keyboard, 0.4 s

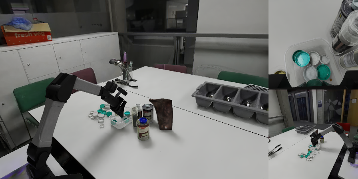R -127 585 897, 55 76 35, 53 1 -85, 34. Camera 640, -2 41 91, 100 6 0

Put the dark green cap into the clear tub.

> x6
